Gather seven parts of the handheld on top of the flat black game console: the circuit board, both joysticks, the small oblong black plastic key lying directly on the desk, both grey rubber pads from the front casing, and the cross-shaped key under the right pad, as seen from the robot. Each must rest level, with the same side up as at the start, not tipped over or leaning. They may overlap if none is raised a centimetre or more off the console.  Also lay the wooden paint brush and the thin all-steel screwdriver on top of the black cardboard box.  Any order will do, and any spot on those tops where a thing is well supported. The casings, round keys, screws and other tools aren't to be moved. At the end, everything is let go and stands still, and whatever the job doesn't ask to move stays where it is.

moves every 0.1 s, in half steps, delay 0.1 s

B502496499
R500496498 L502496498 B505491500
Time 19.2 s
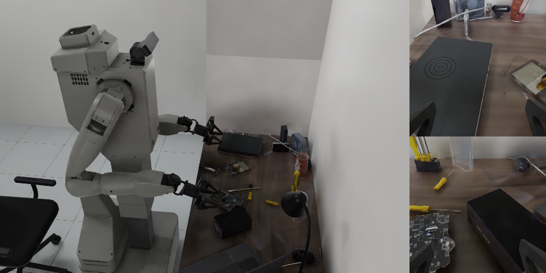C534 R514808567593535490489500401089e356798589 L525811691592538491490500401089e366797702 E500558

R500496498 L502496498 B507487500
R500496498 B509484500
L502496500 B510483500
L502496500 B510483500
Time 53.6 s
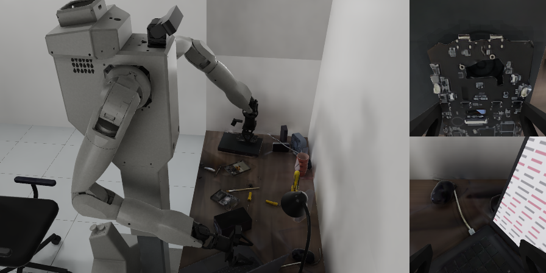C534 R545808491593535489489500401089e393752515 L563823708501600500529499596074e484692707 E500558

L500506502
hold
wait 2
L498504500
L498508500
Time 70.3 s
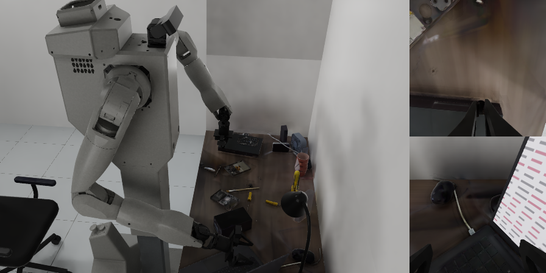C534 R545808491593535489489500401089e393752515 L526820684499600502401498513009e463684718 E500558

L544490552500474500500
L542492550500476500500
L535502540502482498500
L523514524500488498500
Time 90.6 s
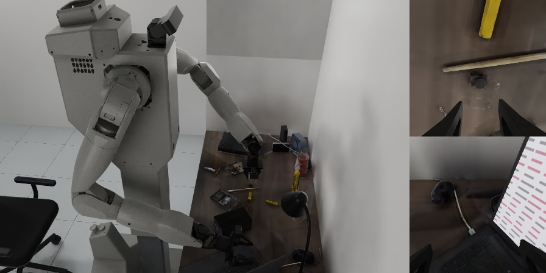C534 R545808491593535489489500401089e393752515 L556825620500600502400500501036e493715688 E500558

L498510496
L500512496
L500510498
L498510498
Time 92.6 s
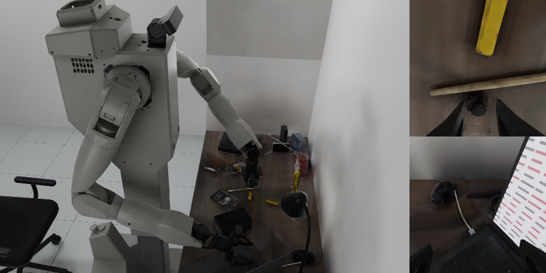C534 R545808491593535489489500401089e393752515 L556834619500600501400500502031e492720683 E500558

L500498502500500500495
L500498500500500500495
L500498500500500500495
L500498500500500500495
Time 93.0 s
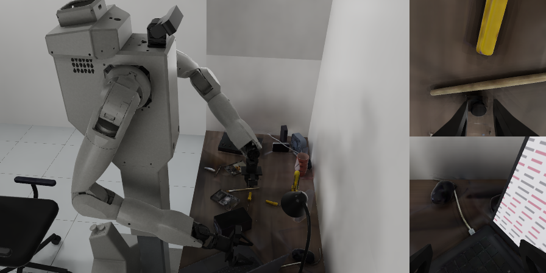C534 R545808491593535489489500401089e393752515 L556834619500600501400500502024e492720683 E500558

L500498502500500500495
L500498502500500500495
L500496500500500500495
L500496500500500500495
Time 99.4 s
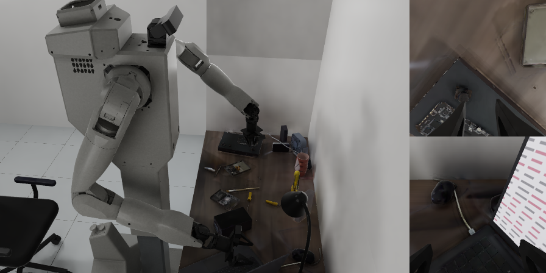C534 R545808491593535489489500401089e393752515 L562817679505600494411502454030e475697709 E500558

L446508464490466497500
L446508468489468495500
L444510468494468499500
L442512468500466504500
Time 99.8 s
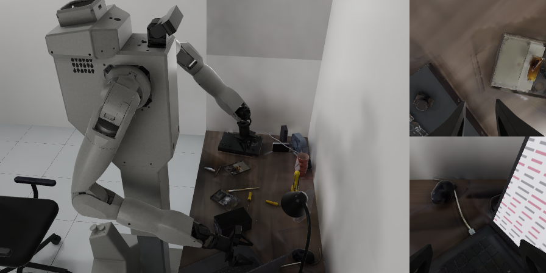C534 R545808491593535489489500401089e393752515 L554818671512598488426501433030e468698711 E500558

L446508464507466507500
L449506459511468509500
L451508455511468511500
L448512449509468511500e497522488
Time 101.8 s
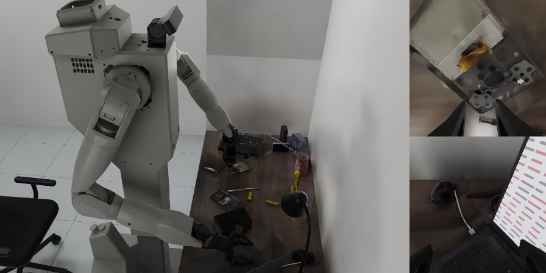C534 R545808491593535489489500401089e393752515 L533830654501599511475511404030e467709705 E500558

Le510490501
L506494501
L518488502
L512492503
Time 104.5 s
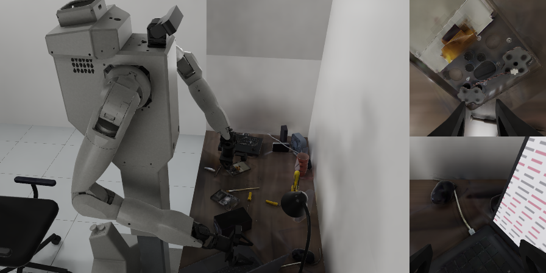C534 R545808491593535489489500401089e393752515 L529832653499599511474510404030e471706706 E500558

L516488502e543466503
Le542464501
hold
L498498504
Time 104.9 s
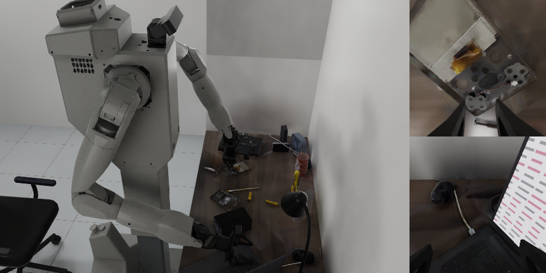C534 R545808491593535489489500401089e393752515 L533830652501599511474511404030e476702706 E500558

L497500506
L487504505
L494500503
hold
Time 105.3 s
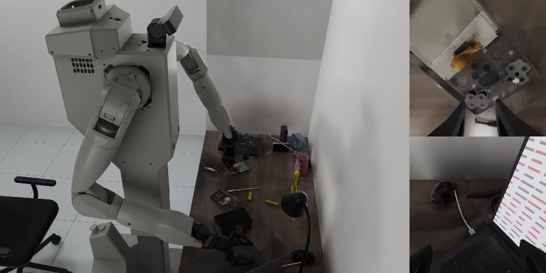C534 R545808491593535489489500401089e393752515 L532831653501599511474511404030e478701706 E500558

hold
hold
L492500501
L494500501
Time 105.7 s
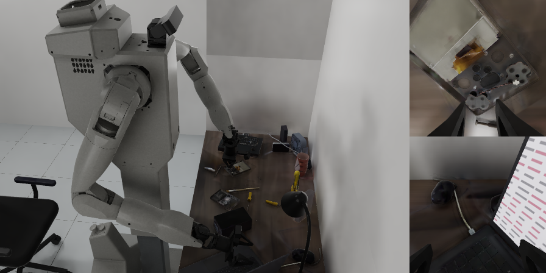C534 R545808491593535489489500401089e393752515 L532830653501599511475511404030e478700706 E500558

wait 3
L500500502
L505504506
L505506506
L505506506
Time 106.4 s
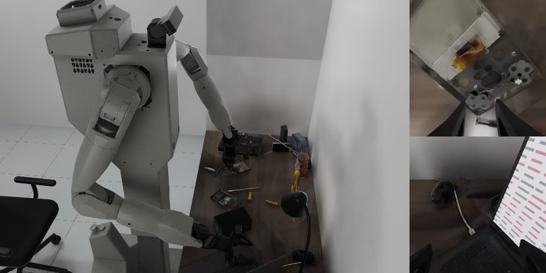C534 R545808491593535489489500401089e393752515 L532831654501599511475511404030e478700706 E500558

L502506502
L502508498
L500506496
L500502496
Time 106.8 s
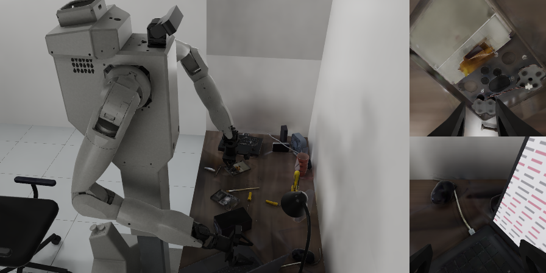C534 R545808491593535489489500401089e393752515 L533832655501599511475511404030e479701706 E500558

hold
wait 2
L502500496500502502500
L503500492
L501500494500504502500
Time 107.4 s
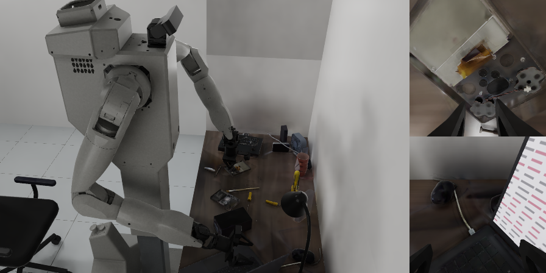C534 R545808491593535489489500401089e393752515 L533833655501599511475511404030e479701705 E500558

L502500496
L502502500
L502502500
L500504500
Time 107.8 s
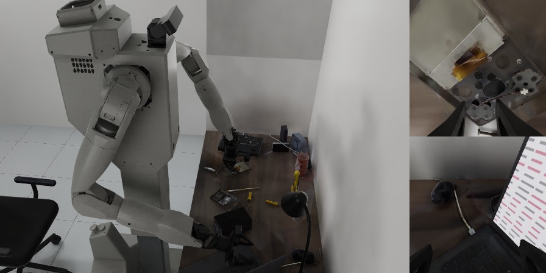C534 R545808491593535489489500401089e393752515 L533834654500599511474511404030e479702705 E500558

L500504500
L500504500
L500502498
L500504500
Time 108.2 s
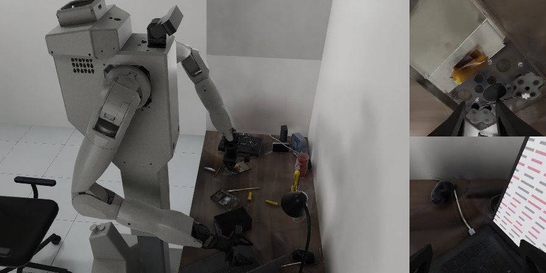C534 R545808491593535489489500401089e393752515 L533835654500599511473511404030e480703704 E500558

L498504500
L500504500
L500500500
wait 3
L500500500500500500495
L500500500500500500495
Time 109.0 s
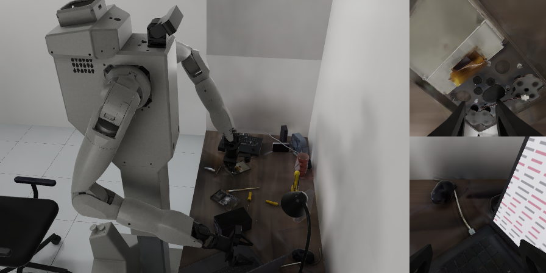C534 R545808491593535489489500401089e393752515 L534835654500599511473511404029e480703704 E500558

L500500500500500500495
L500500502500500500495
L498500502500500500495
L498500502500500500495
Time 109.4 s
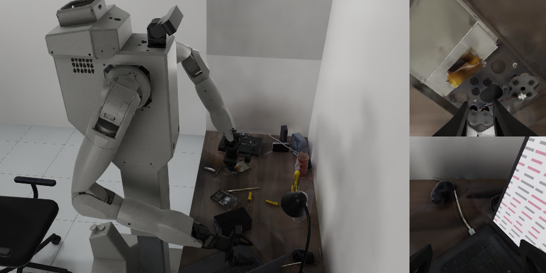C534 R545808491593535489489500401089e393752515 L534835653500599511473510404024e480703704 E500558

L496500502500500500495
L496500502500498502495
L496500502500498502495
L496500502500500500508
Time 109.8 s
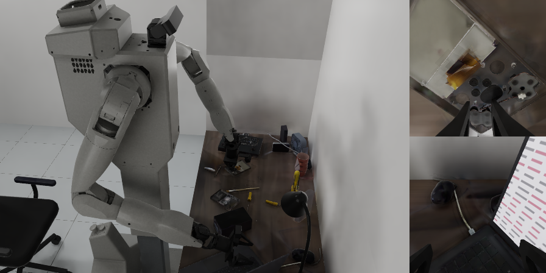C534 R545808491593535489489500401089e393752515 L534835653501599511473510404021e480703704 E500558

hold
L498496502
L500494504
L502490504
L502484502
L504476500
L502472502
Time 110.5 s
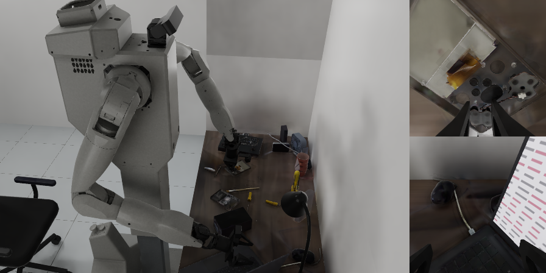C534 R545808491593535489489500401089e393752515 L534835653500599510473510404021e480703704 E500558

L502478502
L504484502
L506490501
L504490500
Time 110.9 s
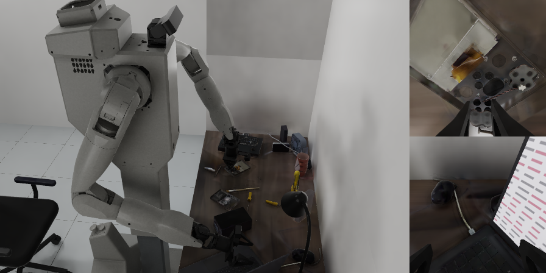C534 R545808491593535489489500401089e393752515 L533833654500599511473510404021e479702705 E500558

L506490499
L504490500
L504492500
L502494500
hold
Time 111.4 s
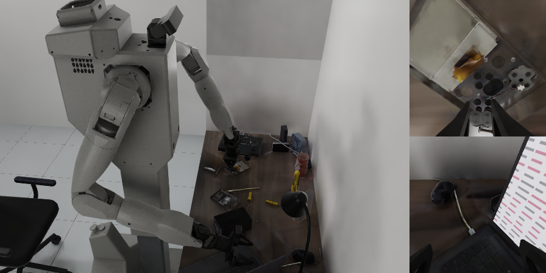C534 R545808491593535489489500401089e393752515 L534832654500599510473510404021e479701705 E500558

hold
L501474508
L502452516
L505454530502514500500
L510470539502528498500
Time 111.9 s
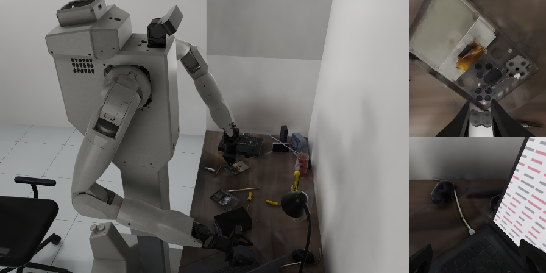C534 R545808491593535489489500401089e393752515 L534826656500599510469510405021e478697708 E500558

L507484544502536500500
L501488550500536500500
L504488554500538500500
L510486559502536498500
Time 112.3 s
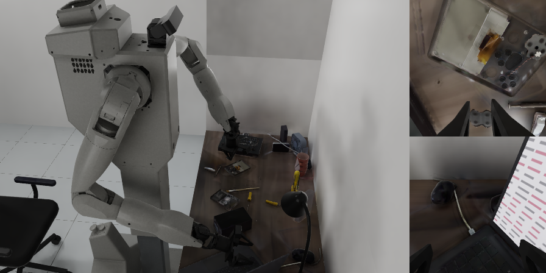C534 R545808491593535489489500401089e393752515 L534824663503600509447509415021e477692711 E500558

L513486561502536498500
L512488559502536498500
L510488559502536498500e477482515
L512488557500536498500e475484513
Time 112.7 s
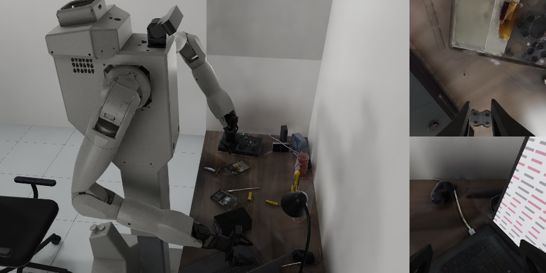C534 R545808491593535489489500401089e393752515 L536822674506599509427510433021e474686714 E500558

L503494560500538500500
L481504566502536504500
L493498561502534502500
L510488555500536498500
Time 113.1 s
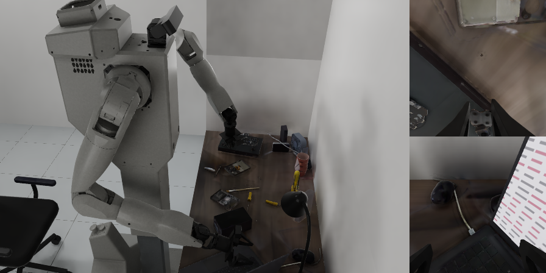C534 R545808491593535489489500401089e393752515 L535822685507600507411509455021e471683716 E500558

L520484554500538496500e479488508
L512488557500538498500e479492508
L494498559502542502500
L471510566503538506500
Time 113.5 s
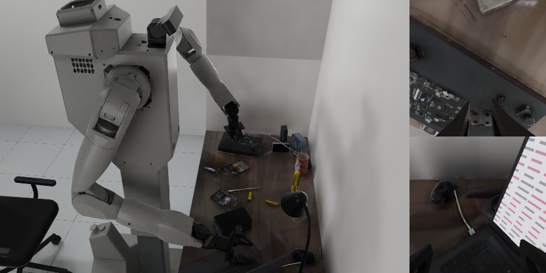C534 R545808491593535489489500401089e393752515 L542818693513599503403514482021e469680718 E500558

L479514551500526504500
L498514536500520500500
L498514520502512502500
L496516504
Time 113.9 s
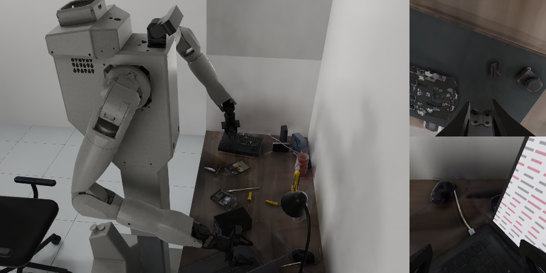C534 R545808491593535489489500401089e393752515 L538820704512599503401512499021e467680718 E500558

L495520494
L495520492
L496520496e495518494
L492520501e493518495
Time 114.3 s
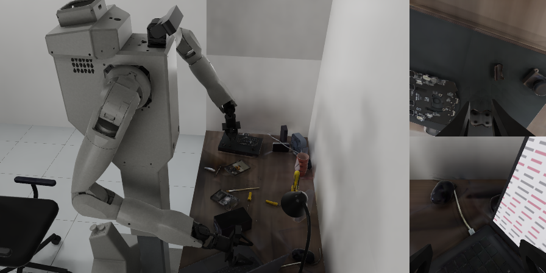C534 R545808491593535489489500401089e393752515 L539823704512599503401512500021e468682718 E500558

L484524502
L474526501
L483516496
L496506496
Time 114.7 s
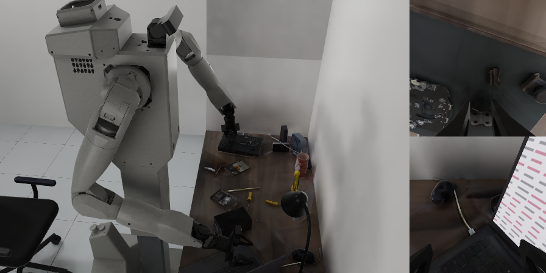C534 R545808491593535489489500401089e393752515 L538826705511599503401511500021e467684717 E500558

L500502498498500500514
L500500500498500500511
L500500500500502500506
hold
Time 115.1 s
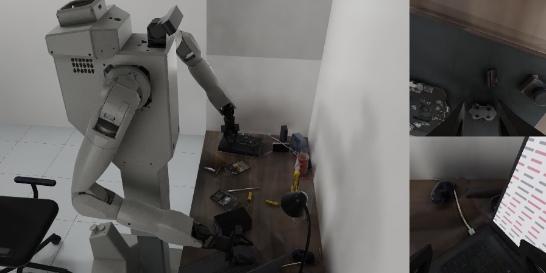C534 R545808491593535489489500401089e393752515 L538826705511599503401511500032e467684717 E500558

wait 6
L502474498
L506448495
L502450468500502502500
L507462451502506502500
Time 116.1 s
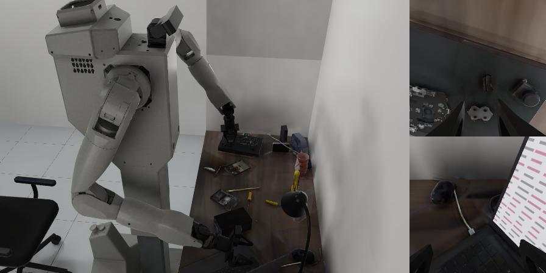C534 R545808491593535489489500401089e393752515 L537823702510599502401510502032e467683717 E500558

L501480437500508504500
L497494420497508506500
L499502422498508504500
L503504421500510504500
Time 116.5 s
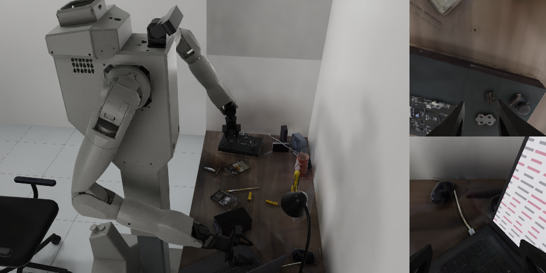C534 R545808491593535489489500401089e393752515 L538819691508600502401508506032e468682718 E500558

L500502444500506504500
L502502441498506502500
L501502436500506504500
L498502426501508506500
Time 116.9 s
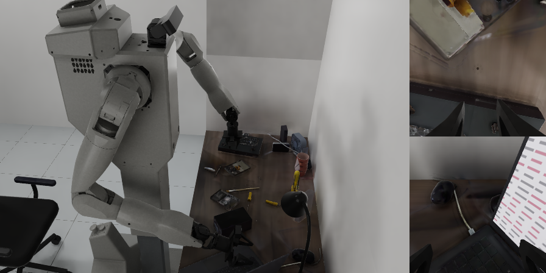C534 R545808491593535489489500401089e393752515 L538821679506600502401506511032e471686715 E500558

L501500439498506502500
L503500437498506502500
L499504436500506504500
L500504428500508504500
